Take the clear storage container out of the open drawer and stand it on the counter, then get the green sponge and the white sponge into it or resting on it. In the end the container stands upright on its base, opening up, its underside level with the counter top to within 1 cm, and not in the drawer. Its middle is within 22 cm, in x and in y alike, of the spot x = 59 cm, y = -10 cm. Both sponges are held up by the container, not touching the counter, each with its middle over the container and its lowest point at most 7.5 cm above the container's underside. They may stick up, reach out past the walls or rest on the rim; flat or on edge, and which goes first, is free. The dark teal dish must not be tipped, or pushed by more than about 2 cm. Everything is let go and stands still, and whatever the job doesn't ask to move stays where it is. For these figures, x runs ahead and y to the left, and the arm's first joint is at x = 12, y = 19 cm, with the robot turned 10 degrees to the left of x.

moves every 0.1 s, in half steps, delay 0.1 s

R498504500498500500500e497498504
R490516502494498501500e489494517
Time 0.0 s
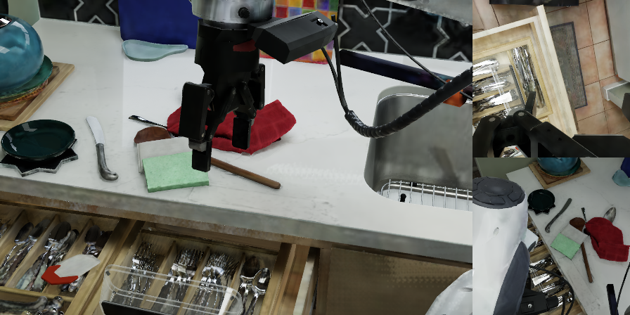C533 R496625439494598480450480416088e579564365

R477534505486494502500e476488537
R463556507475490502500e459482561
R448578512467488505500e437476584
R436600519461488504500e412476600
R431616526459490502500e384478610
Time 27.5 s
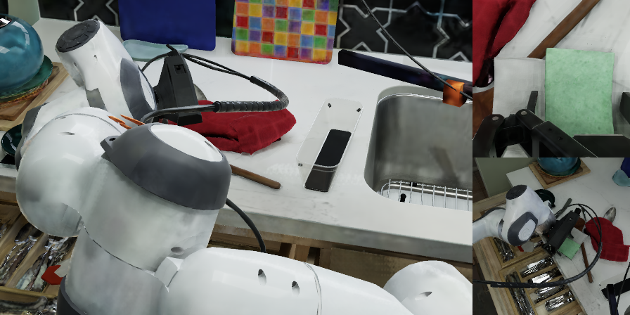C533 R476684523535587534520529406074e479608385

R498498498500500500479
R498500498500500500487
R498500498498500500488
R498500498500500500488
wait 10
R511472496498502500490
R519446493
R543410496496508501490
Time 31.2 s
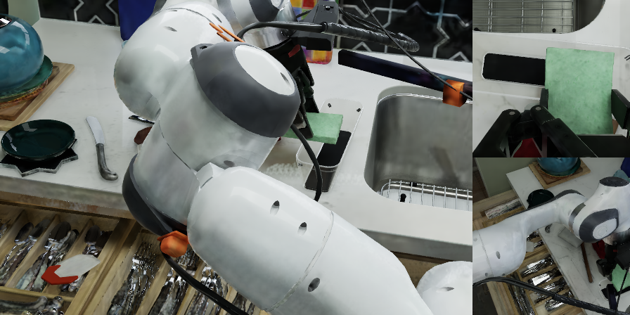C533 R535665529539592495475505403065e494599413

R539488508490518499490
R525496508492514497490
R514502504495512495490
R506508501497510495490
R504510501497508495490
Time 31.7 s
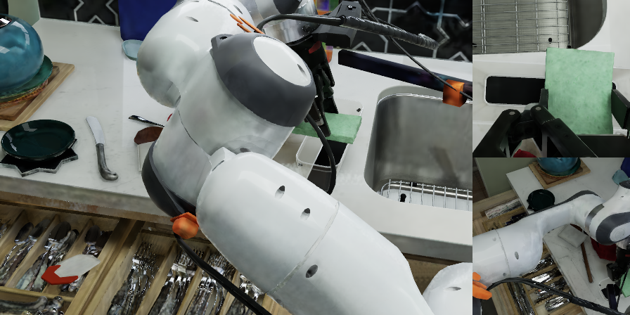C533 R540666530537592489470501405065e497600419

R506510501497508495490
R510512501497508493490
R514514504497510493490
R514510504499508494490
R513504506499508494490
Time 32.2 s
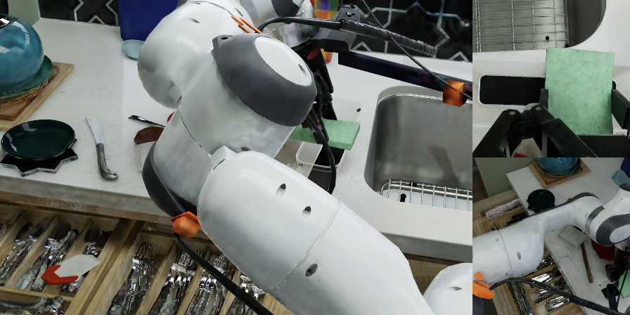C533 R540669529536592488469499405065e497600419

R511500506499508494490
R509498505501508494490
R509498505501506494490
R507498505501506494490
R507498505499506494490
R507498505499504496490
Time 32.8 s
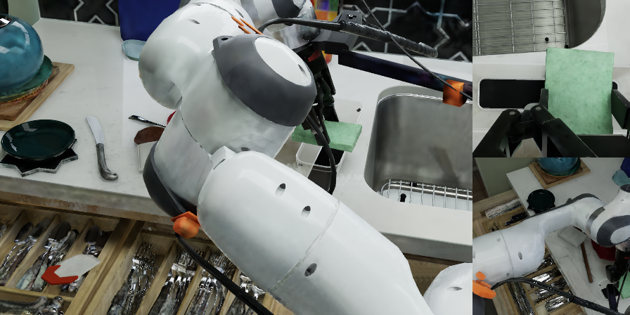C533 R540669530537592487467500406065e497601420

R506498503
hold
hold
R498498498
R496498497
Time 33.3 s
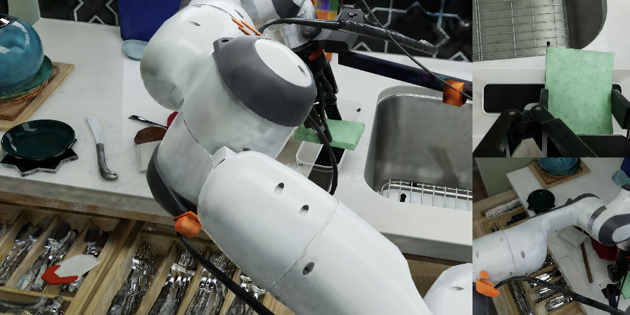C533 R541669530538591486466500406065e498602421

hold
hold
hold
hold
R500500498500500500514
R500500498500500500511
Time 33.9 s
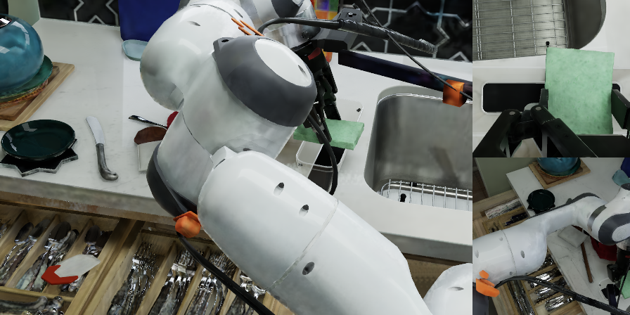C533 R541669530538591486466500406065e498602421

R500500498500500500511
hold
hold
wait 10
R498462498
R498424498
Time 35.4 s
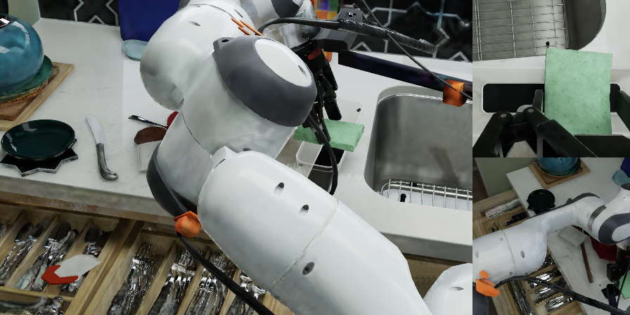C533 R541669530539591486466500406076e498601421

R465426501504494503500
R433442504507488507500
R411468503507484507500
R399484501507480507500
R398492505507480505500
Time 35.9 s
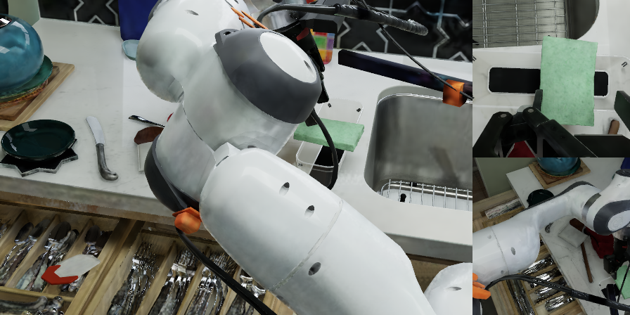C533 R532660530538592490472501404076e497598417

R404494508509480505500
R405496514511480508512
R403498516513482510512
R402500518512482512509
R398502517512482512500
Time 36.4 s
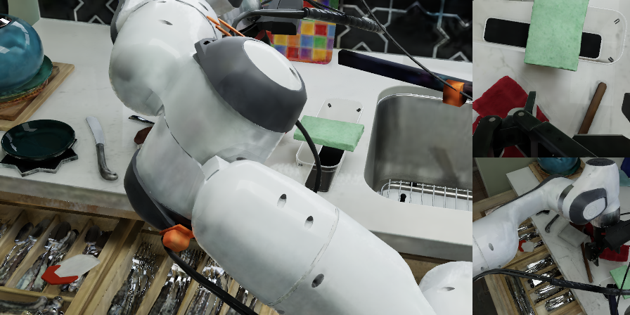C533 R514660530537593498484505401088e493598411

R396504517510480512500
R396506517510480514500
R394508516510480514500
R394510516510480514500
R396512517510480512500
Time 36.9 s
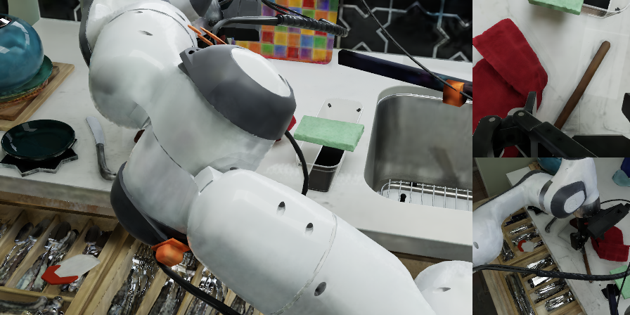C533 R497661530533594507495509401088e491599407

R394514516510480512500
R396516517510480512500
R402516518510482512500
R427512517509486509500
R439510517509488507500
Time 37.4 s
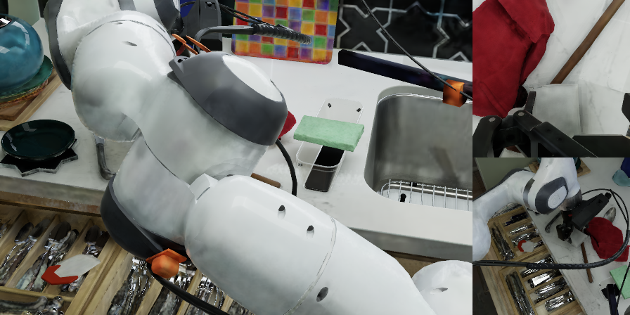C533 R480664531527595514505513401088e489599405

R447510518507490507500
R449512517507490507500
R451512517507490505500
R457512518507490505500
R463510517506492503500
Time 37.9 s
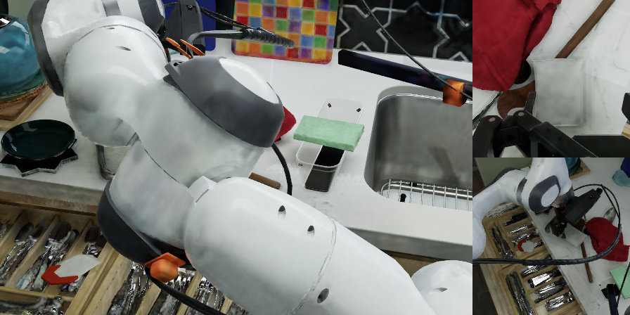C533 R472665531524595517510515402088e488600404

R467510517506492503500
R469512518506494503500
R469512518506494503500
R471512518506494503500
R477512519506494503500
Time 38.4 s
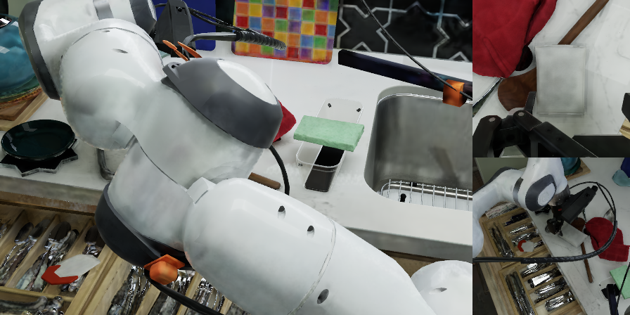C533 R468665531523596518512516402088e488600404

R483510518506496501500
R487510518504496501500
R487510516504496501500
R489508517
R489508517
R492508515
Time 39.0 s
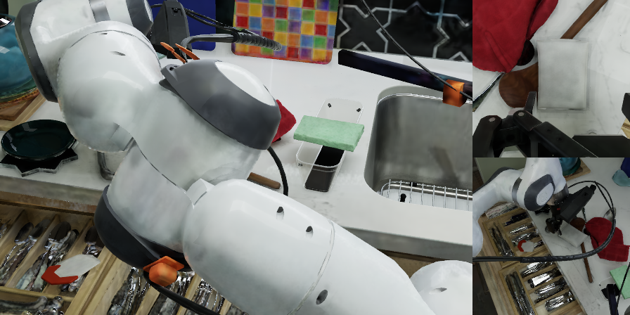C533 R466666531522596519512517402088e488601404

R498506514
R502502512
R505498509
R503496505
R502494500
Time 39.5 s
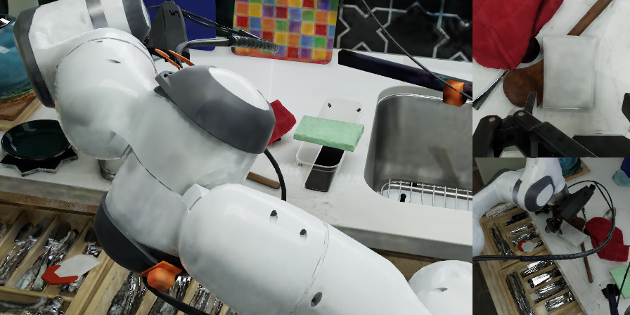C533 R466667533522595521513518403088e487603405

R500496498
R499498496
R499500494
R501502494
R501502494
R501502494
R501502494
R501502494
R501502494
R501502494
R501502494
R501500496
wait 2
R506528503500502502500
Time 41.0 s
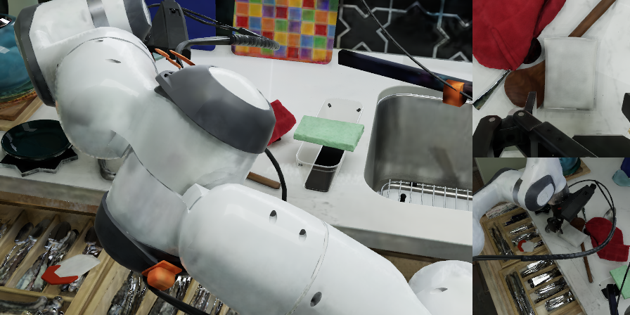C533 R466666533522595521514518403088e487603405

R511554510499502504500
R514566514
R515568522
R514562526
R512552528
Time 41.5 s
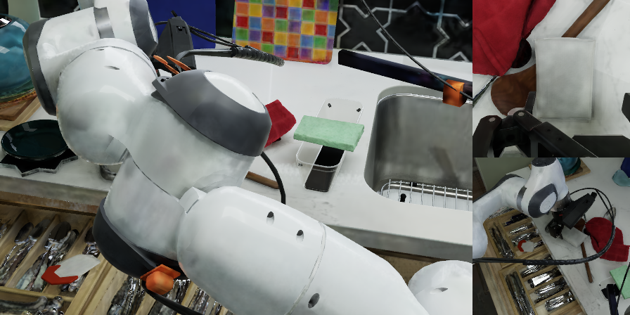C533 R468676533521596518512516402088e486605405

R510542528
R506534527
R504526525
R504524525
R504522525
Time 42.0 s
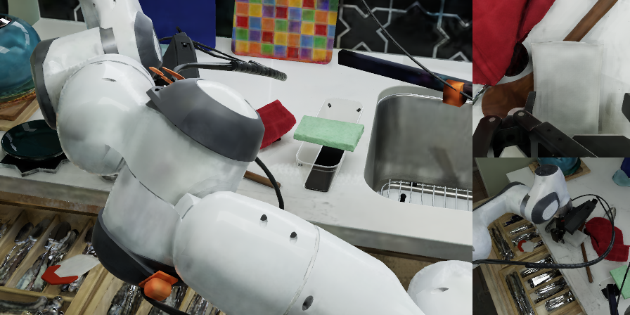C533 R469682534521596518512516402088e485608406

R505522523
R505524523
R505518523
R503512523
R503508521
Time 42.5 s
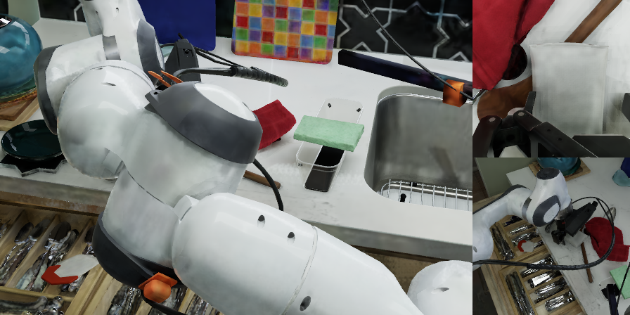C533 R470685535521596518512516402088e485609407

R501506520
R501506520
R501506520
R502504516
R500502512
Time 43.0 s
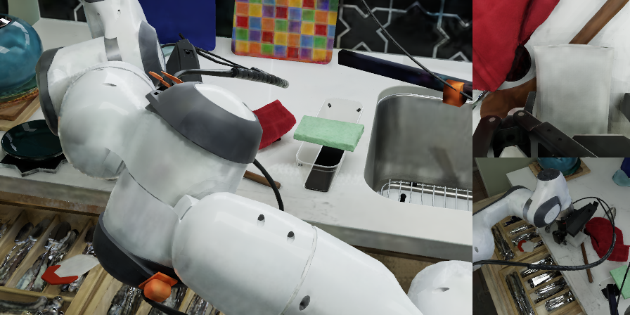C533 R470686536521596520512518402088e485609407

R497500506
R495500503
R496498501
R496498501
hold
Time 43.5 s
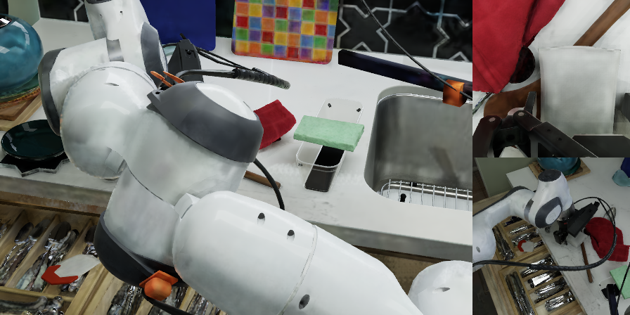C533 R470686537520596520513518402088e485609408

hold
hold
R502500500500502500471
R502500500500502500471
R502500498500502500474
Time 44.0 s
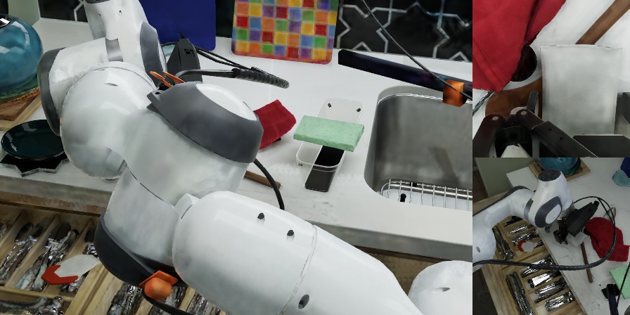C533 R470686537521596521513518403075e485609408

R500500498500502500484
R501502496500502500488
R501502496500502500488
R501502496500502500488
R501502496
R501502496
R501502496
R501502496
R501502496
R501502496
R501502496
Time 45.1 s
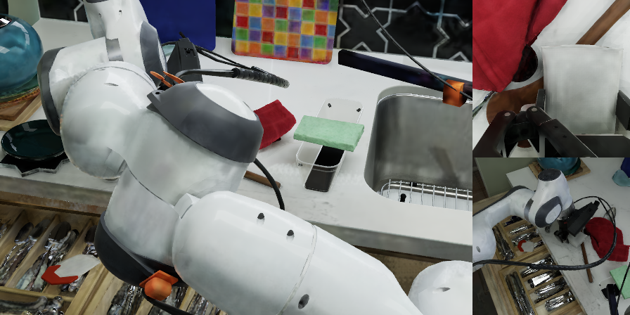C533 R470686538520596521512519403071e485609408

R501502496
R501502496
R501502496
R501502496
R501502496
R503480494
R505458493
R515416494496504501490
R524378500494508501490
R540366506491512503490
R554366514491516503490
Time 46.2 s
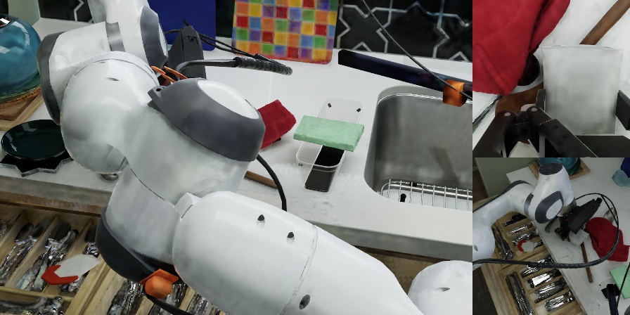C533 R473675537522596519508517402071e487607409

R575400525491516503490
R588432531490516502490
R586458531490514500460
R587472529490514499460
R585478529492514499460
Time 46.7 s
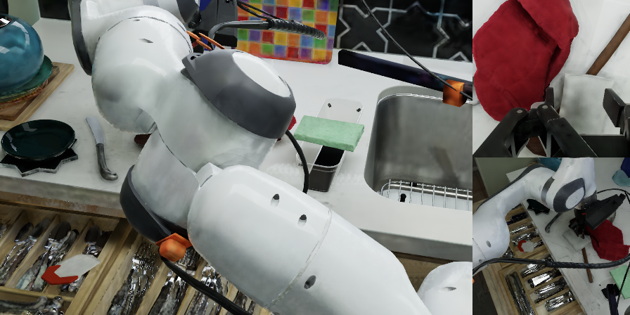C533 R488664542521597511496512401045e492603415

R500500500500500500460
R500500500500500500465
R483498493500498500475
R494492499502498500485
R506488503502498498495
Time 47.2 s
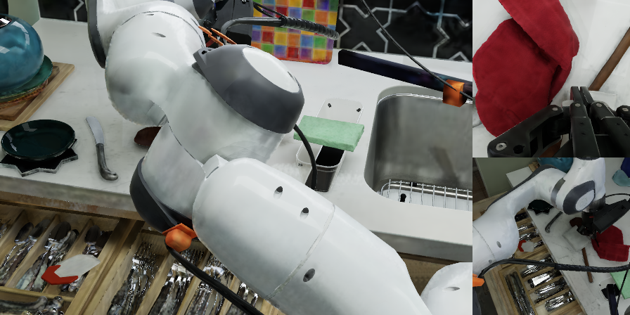C533 R491666542521597509494510401000e494603418

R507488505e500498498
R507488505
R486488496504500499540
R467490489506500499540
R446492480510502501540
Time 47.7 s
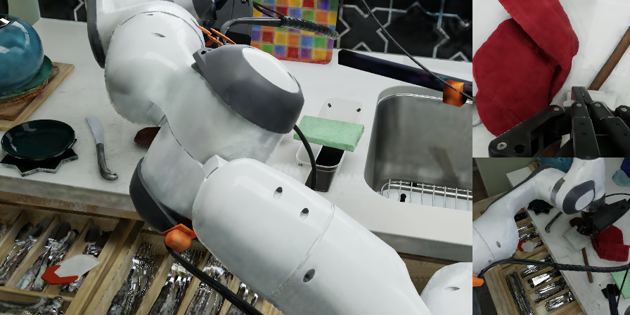C533 R490665542521597509494511401013e494603417

R435494476510504501540
R454496481508504501540
R460496484508504501540
R469496489508504501540
R471496490508504501537
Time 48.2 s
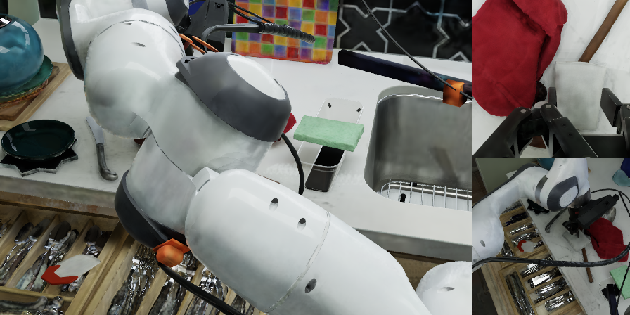C533 R479665537521597513492514401060e491603412

R479496493506502501527
R481498495506502501518
R482498497506502501508
R482498497506502501500
R482498497506502501500
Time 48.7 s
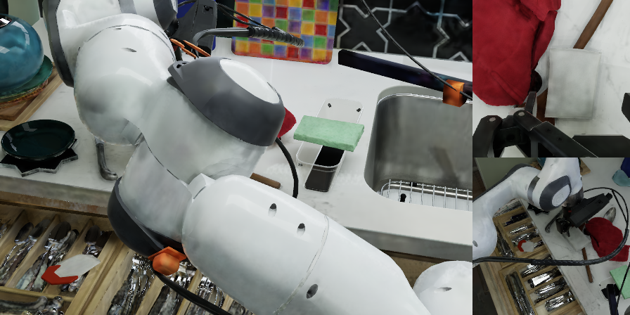C533 R475665535520597514491516402088e489603409

R482498497506502501500
R482498497506502501500
R484498498506502501500
R490496500
R495496503
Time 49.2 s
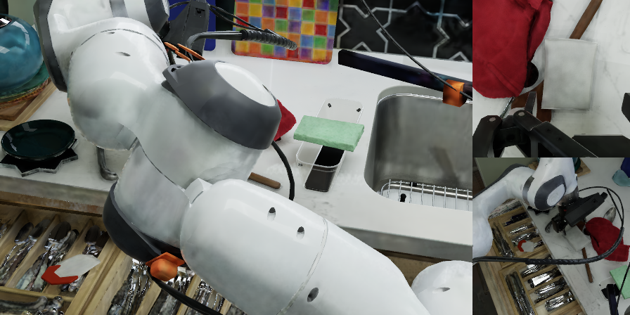C533 R472665534520597515490518402088e488603408

R499496504
R501498506
R501498506
R499498504
hold
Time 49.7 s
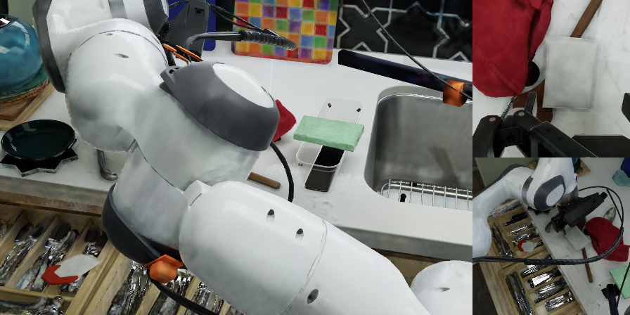C533 R472665535520597516490519402088e488603407

hold
hold
hold
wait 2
R505530505499502508500
R511558508498506516500
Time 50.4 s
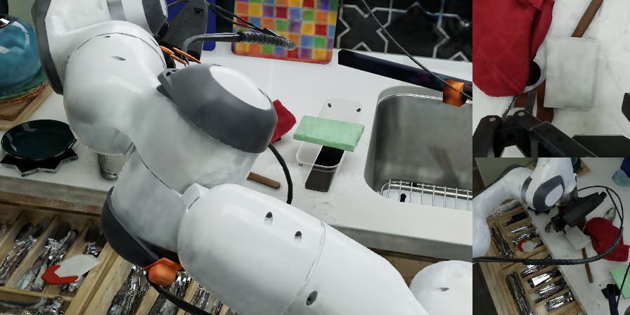C533 R472665535519597517489519403088e488604407

R517578511497506520500
R515566508496504516500
R511560508497500510500
R503550509497496506500
R499544508497494504500
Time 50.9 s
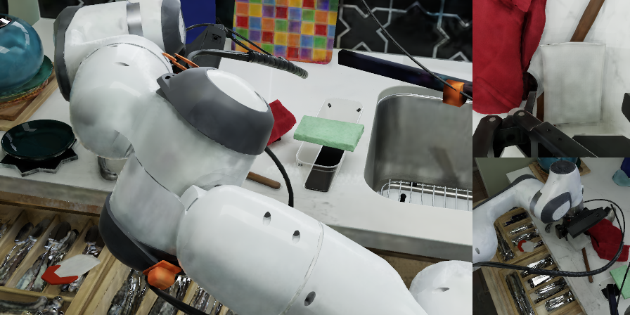C533 R475677536513598516482518403088e487605407

R499540510498494502500
R500536510498492502500
R500530510498492502500
R500526510498492502500
R501524508498494502500
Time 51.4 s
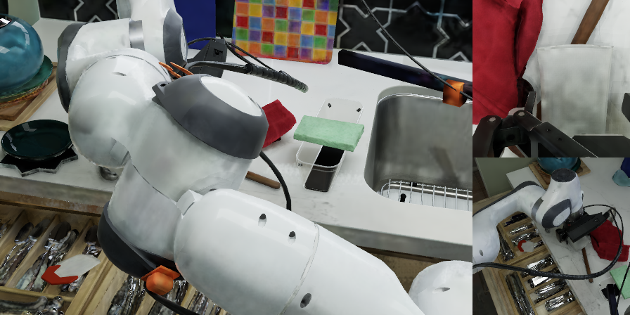C533 R475683537513598516482518403088e486607408

R499524508497494504500
R499524508497494504500
R499518508497492504500
R499512508498492502500
R497508506498492502500
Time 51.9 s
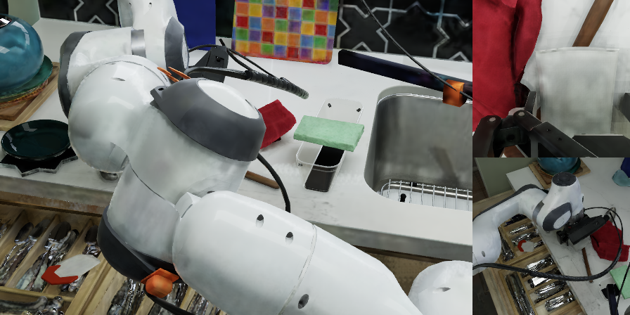C533 R475686537513598516482518403088e486608408

R497506506498494502500
R497506506497494504500
R497506504497494504500
R497504504497494504500
R495500503
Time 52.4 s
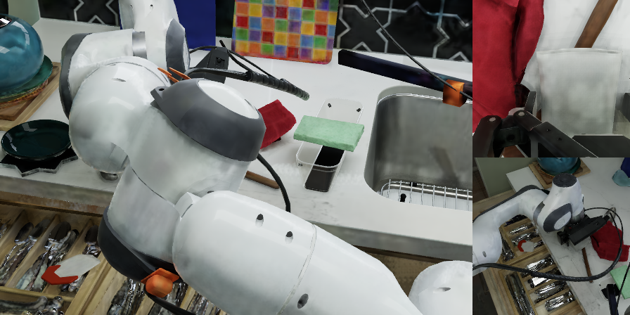C533 R476687538513598516483518403088e486609409

R494498501
R492496499
R492496499
R494496499
R498496498
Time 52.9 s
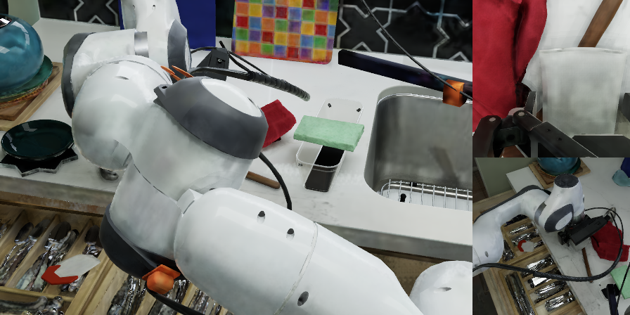C533 R475687538511598516485517403088e486608410

hold
hold
hold
hold
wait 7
R502502498498500498471
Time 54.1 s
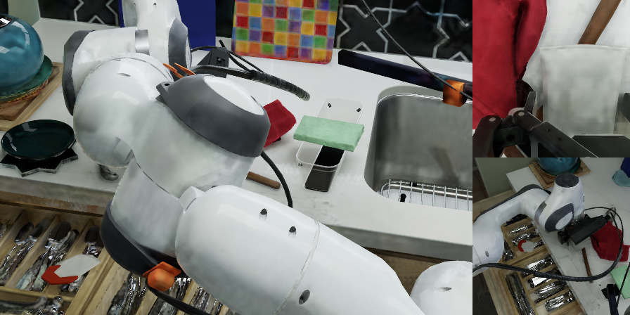C533 R475686538511598516484517403088e487608410

R502502498498500498471
R500502498498500498475
R500498498498500498484
R501500496498500498487
R501500496498500498487
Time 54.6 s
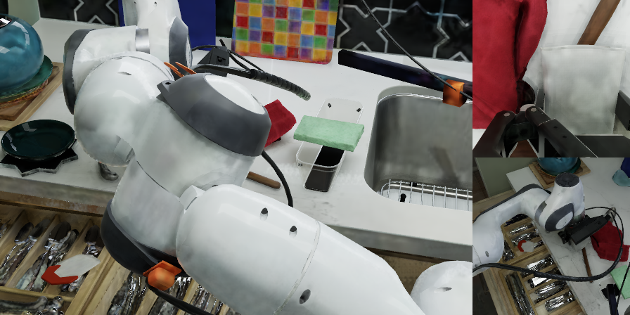C533 R475686538510598516484517403072e487607410

R499482494498500498460
R497464491498500498460
R503424494496502497460
R509388497
R521372505494506499490
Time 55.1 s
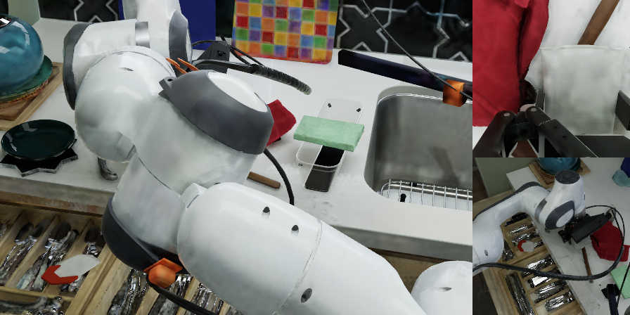C533 R476680538512598515485516402072e488605410

R533372511494510501490
R554406520492512501490
R569440527490512499490
R563470526492512497490
R565488526493510495490
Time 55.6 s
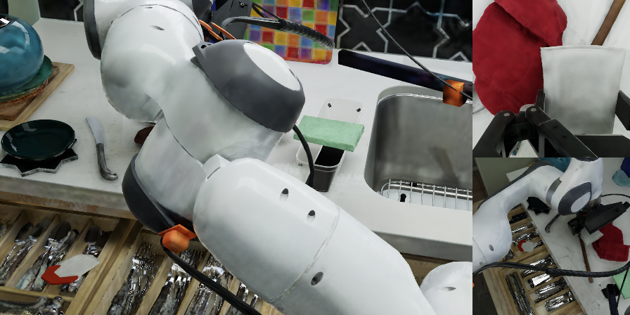C533 R488662541511599510480512403072e495600415

R565498526493508495490
R567502526491506495490
R574504529490506497490
R578504532490506497490
R578504534491504495490
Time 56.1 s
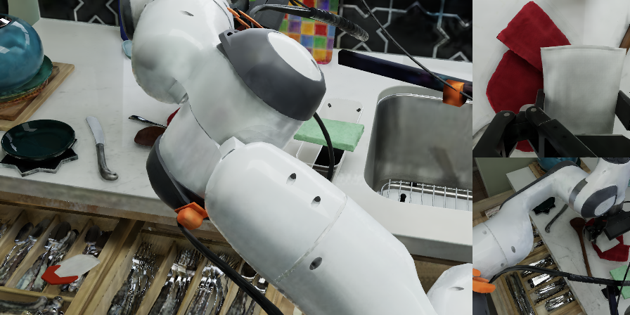C533 R503662545511599505474507404072e501600423

R578506534491504495490
R578506534491504493490
R576510534491504493490
R580512530491504493490
R583514529489504492490
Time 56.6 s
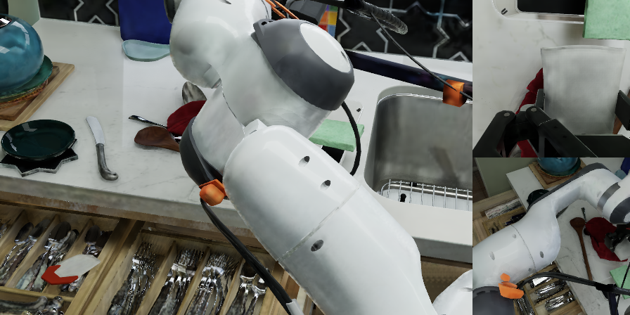C533 R519661550510599500470503405072e509601431

R579514524491504493490
R580514516491502491490
R584514509493502491490
R579514502493500491490
R571518499493500493490
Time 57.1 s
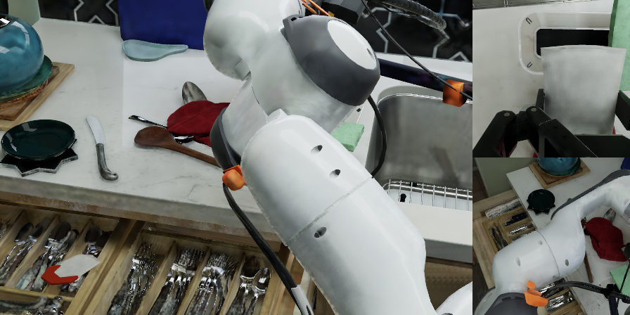C533 R537661553511599496467500406072e516602437

R561524495493500493490
R554526492493500493490
R542528492495500493490
R525532494495500493490
R512536498497498493490
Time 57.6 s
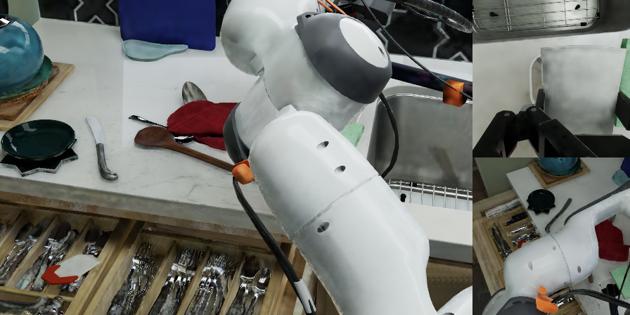C533 R547663552511599493466498406072e519602439

R506536501499498494490
R502538502499498494490
R499538504
R497538506
R497536508
